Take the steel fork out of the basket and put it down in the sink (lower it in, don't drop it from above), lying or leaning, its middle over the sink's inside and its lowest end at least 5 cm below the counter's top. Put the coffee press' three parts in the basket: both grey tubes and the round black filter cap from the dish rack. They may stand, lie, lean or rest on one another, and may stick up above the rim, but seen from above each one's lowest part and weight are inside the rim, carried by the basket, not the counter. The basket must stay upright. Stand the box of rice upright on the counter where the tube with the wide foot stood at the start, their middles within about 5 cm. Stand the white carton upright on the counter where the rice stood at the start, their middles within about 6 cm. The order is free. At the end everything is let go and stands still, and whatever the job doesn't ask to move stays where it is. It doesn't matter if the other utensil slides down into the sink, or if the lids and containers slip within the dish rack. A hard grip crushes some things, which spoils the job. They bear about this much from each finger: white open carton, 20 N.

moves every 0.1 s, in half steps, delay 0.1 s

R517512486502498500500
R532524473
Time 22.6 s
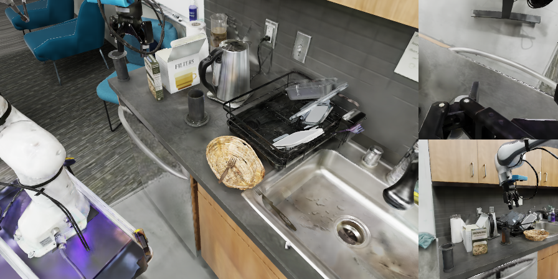C545 R439608447493596473413507549089e380539365

R565548448508496499500
R593566425512494497500
R610580405514492497493
R611584395514490495493
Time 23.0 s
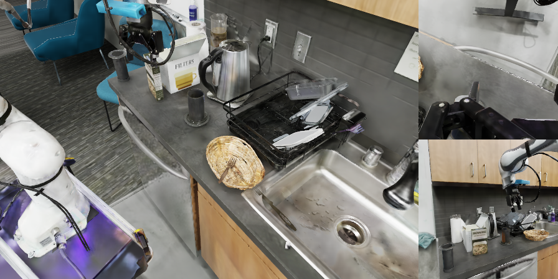C545 R448615441492597475413505549088e381539363

R609586393516488495492
R605584396516488495500
R605584400516488495495
R605584402515488493500
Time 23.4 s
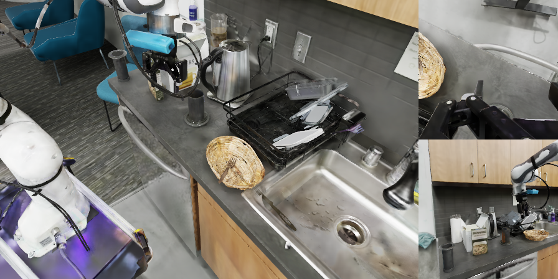C545 R466628426494598481412503547079e382539361

R608584404515488493495
R610586405514488495500
R614586405514488495495
R618588407512488495500
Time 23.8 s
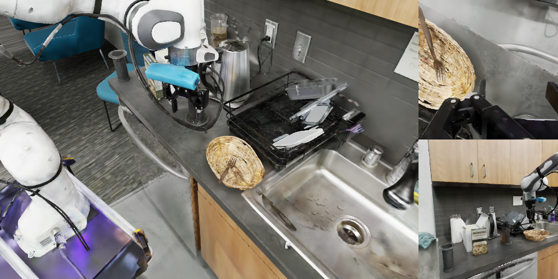C545 R482640411497599490410501543073e385539360

R618588407512488495495
R616588411512488497500
R607578424512490497500
R602568434510492497500
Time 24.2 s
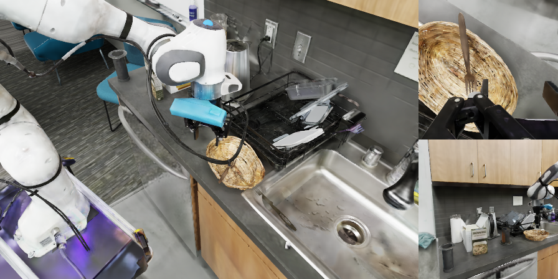C545 R498653395499600496408501539068e394539364

R584548454506494497500
R569534467504494498500
R547518486504494498500
R532506495
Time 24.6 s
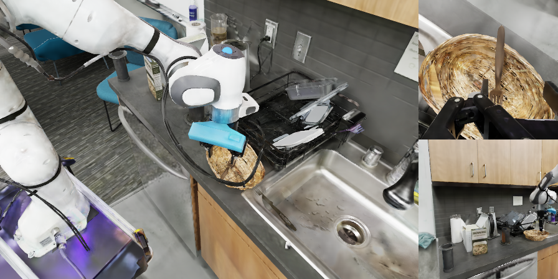C545 R508661387499600499407500537068e403541370

R522498500
R516494501
R514494501
R512496499
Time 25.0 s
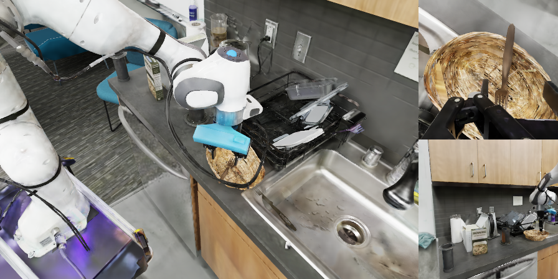C545 R510662387499600499407500536068e405542372

R508500497
R504502498
hold
hold
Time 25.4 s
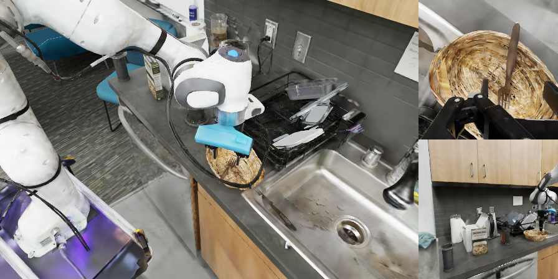C545 R511661387500600500406500535068e406542372

hold
hold
hold
R501510510500508500462
R504522518500516500462
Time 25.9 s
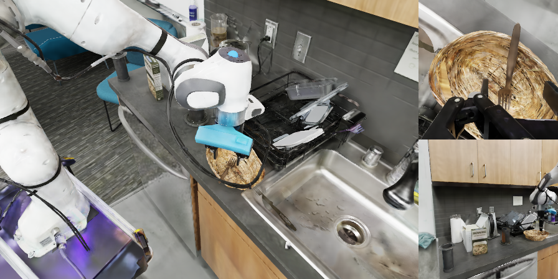C545 R512662387500600500406500535067e406542372

R501550516498516500464
R499574514498512500474
R497582510498508500483
R493578509498506500493
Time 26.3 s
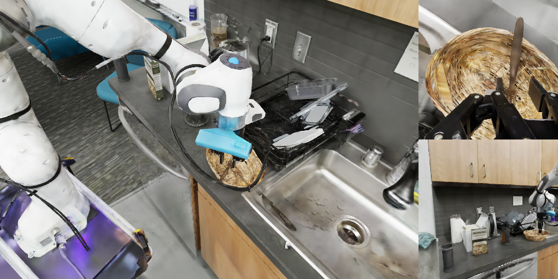C545 R513667388501600501408500540033e409543375

R492564505
R492550505
R492530505
R490516505
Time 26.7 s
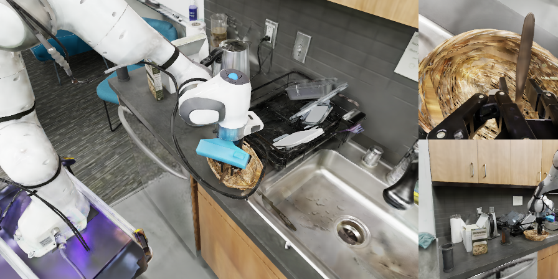C545 R513677389500600499409501542030e414545379

R490506505
R490502505
R488500505
R488502505
R488500503
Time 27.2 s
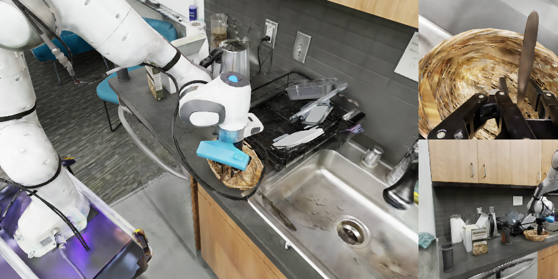C545 R513679389500600499409501542030e415546380

R490500501
R492498501
R494494501
R496494500
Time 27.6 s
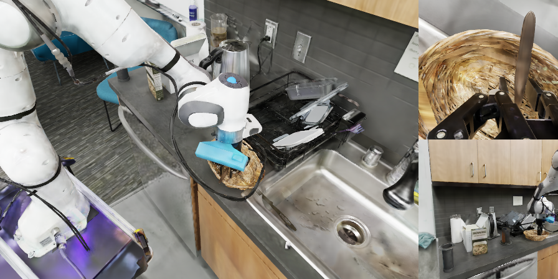C545 R512679389500600499409501542030e415546380

R498494500
hold
hold
hold
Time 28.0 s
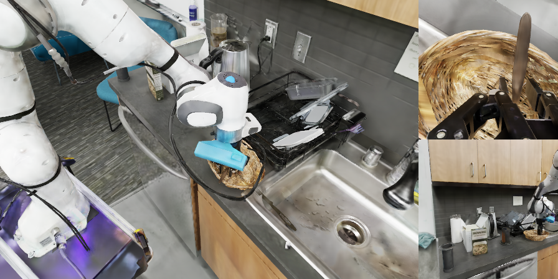C545 R512678389501600500409501542030e414545379

hold
hold
R500502500498500502470
R500502500498500502470
R500502500498500502473
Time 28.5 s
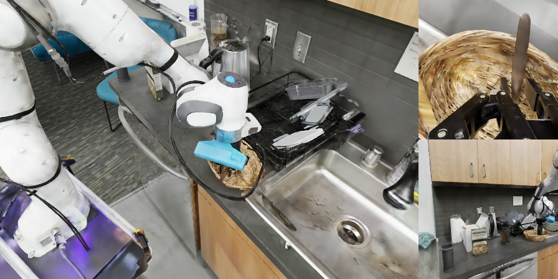C545 R512678389501600500409501542022e414545379

R502502500498500502482
R502502498498500502489
R502502498498500502489
R502502498498500502489
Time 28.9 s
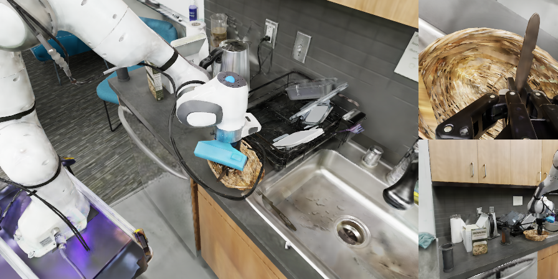C545 R512678389501600500409501542010e414545379

hold
hold
hold
hold
R502476498500498500490
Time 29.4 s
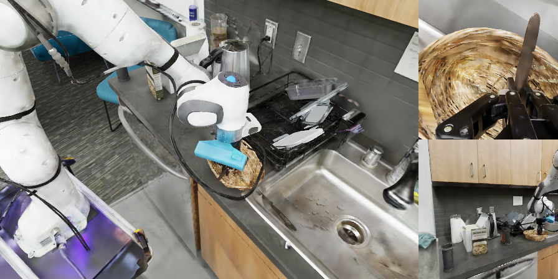C545 R512678389500600500409500542010e414545379

R504450498502496498490
R510410479504492498490
R512376461508490495490
R523380420510488495490
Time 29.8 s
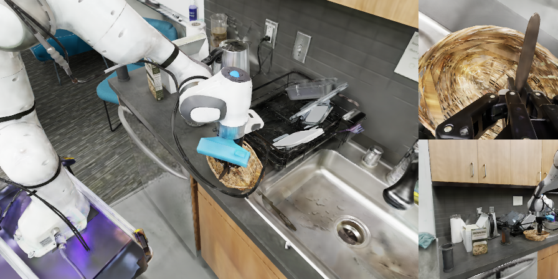C545 R513673388499600499408499540010e413545378

R532396387514486495490
R552434365514484495490
R573466361514482495490
R612488389512482497490
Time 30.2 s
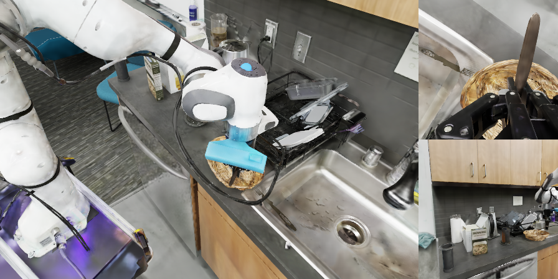C545 R519659371501600504406500534010e411543372

R649500416510482497490
R682508453508482497490
R703514477506482497490
R711518496504482498490
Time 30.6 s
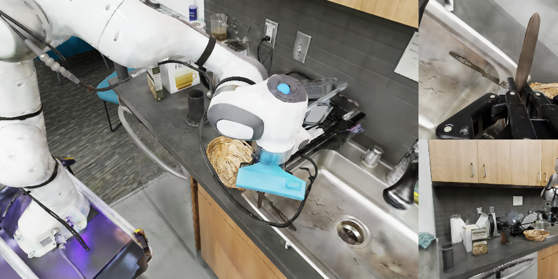C545 R536656356502599511404500527010e424550373

R715518504506482497490
R699532506506484497490
R685546503508484497490
R651578502505488493490
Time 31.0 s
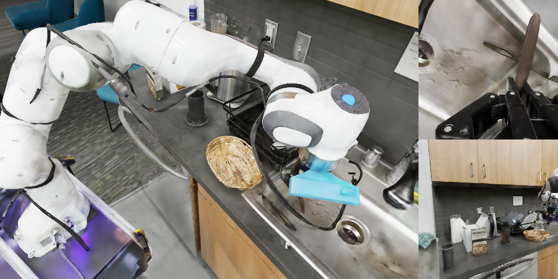C545 R560662356499599514402497520010e446569374

R631596506503490490490
R594618513501492488490
R556646515501494492490
R539658510501498492490
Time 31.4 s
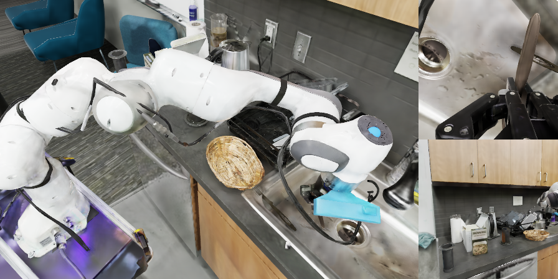C545 R574679356499599515401497516010e459590369

R533656505501500492490
R530626503503500492490
R530596501503500490490
R532562501503500490490
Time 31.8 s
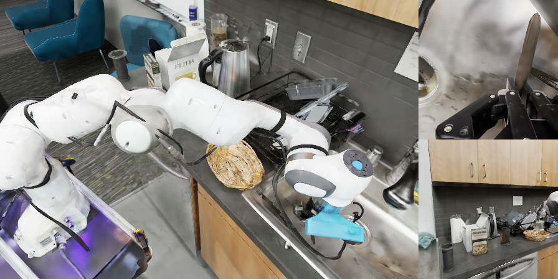C545 R574703356497599514401495516010e463603369

R532540503503500488490
R531516505503500490490
R529502505503500490490
R527494506503500490519
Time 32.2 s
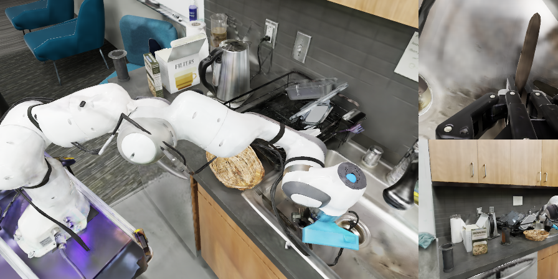C545 R575711356498599514401496515010e464609368

R524492504503500490519
R522492504503500490519
R522494504503500492511
R516496502503500494500
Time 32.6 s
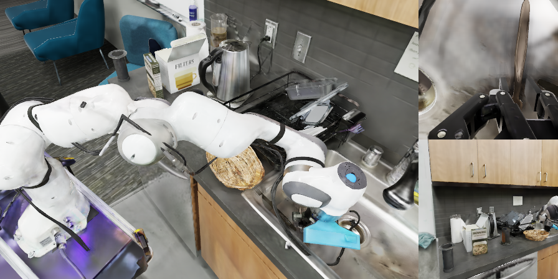C545 R577711356500599514401498515029e464610368

R510498503
R506500501
hold
hold
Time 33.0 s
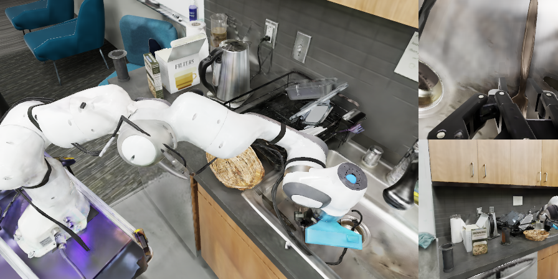C545 R578710357502599516401500515030e464610367

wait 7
R500476498498502500500
R500452498
R498404498496506500500
R494360497496510502500
R482324500495512507500
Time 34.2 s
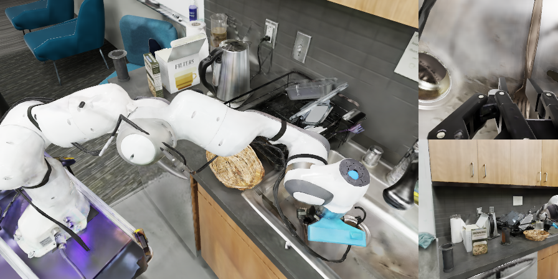C545 R581705357505599516401503515030e464607367

R468308503493514511500
R437320514493514511500
R412340526493516511500
R368382546493516513507
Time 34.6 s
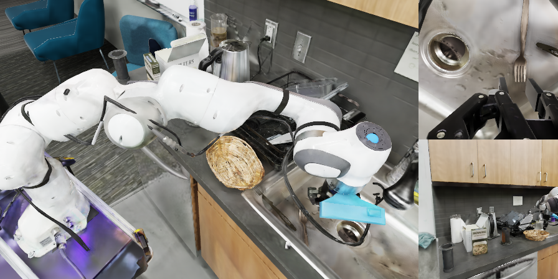C545 R583678358507599514402504520030e460594369

R331412562493516515507
R302440575493516513511
R285458580495516511505
R262478580497516512509
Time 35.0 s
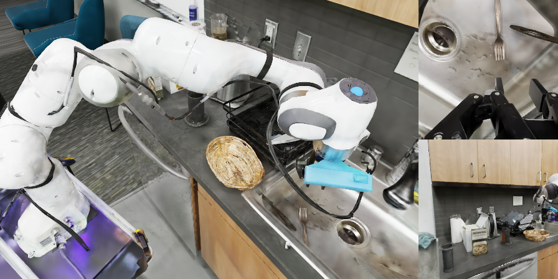C545 R571661367508599510403505525040e449573377

R244502574498516516505
R240514574498516518510
R252508581497516514506
R280486597499514508510
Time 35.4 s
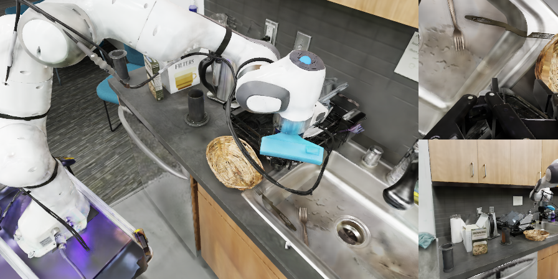C545 R546657380504600507405501531050e430554380

R301466607498514504505
R320456617498514502509
R335454624498514500505
R356456632498512500510
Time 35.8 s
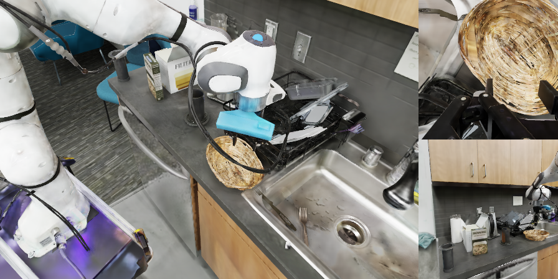C545 R522653397501600505407499536061e412544377

R370460637498512498506
R390462639496514500509
R403464640494514501505
R415464641492514503510
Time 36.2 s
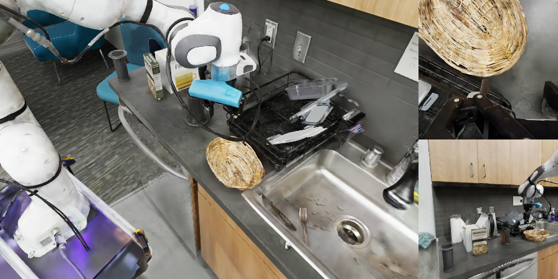C545 R507646421502600506409499541071e402541374

R423464640490514505506
R426474637490514505510
R430488635488514503505
R436518612488514503508
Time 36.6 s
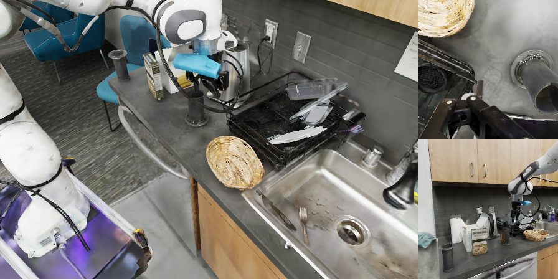C545 R496641446502600506411499545081e400541378

R442542590486512503500
R457548552488510503505
R471544529490508501500
R487526507492508499500
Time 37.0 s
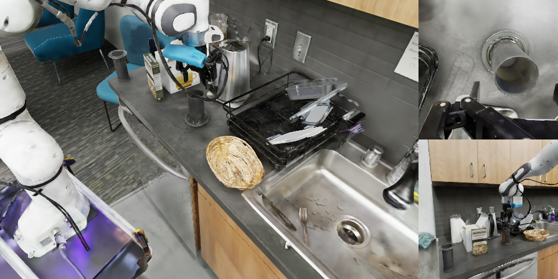C545 R487645462500600503413498549088e401542384

R496512496494506499500
R497502492494504499500
R497498492496504496500
R497500490496504498500
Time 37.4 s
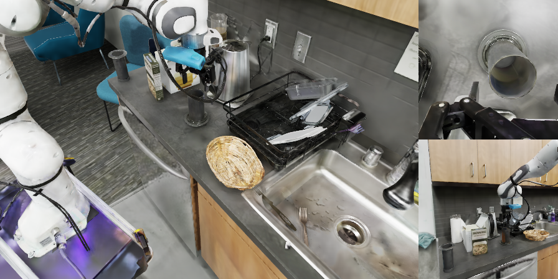C545 R486648463499600502413498550089e403543386

R495500490494504499500
R495500490
R493500493
R493500493
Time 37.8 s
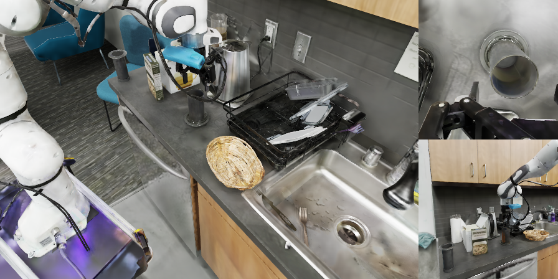C545 R487648463500600501414500551089e402543386

R493500493
R495500492
R497500494
R498500496
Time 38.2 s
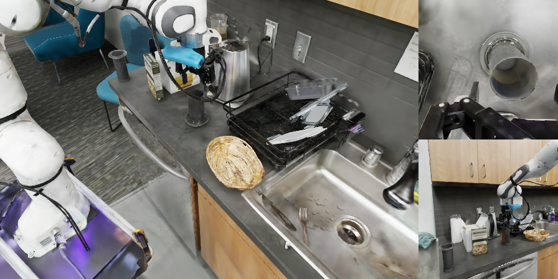C545 R486648462500600499414500552089e402543386

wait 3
R498520500
R498542502
R500558502
R505566508
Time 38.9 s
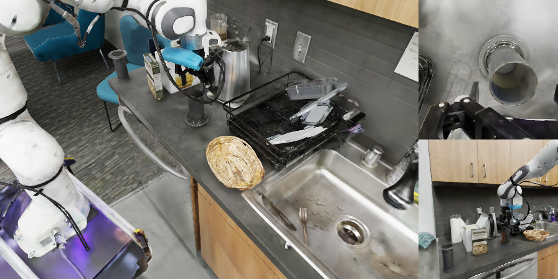C545 R485650461499600498414500552089e403543386

R507564509
R509558511
R507540511
R507524511506500497500
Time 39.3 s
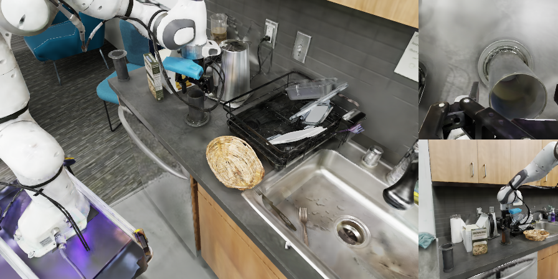C545 R485658461499600497414500552089e404544388

R507512511506500497500
R507506511506500497500
R505506510506500497500
R505506510506500497500
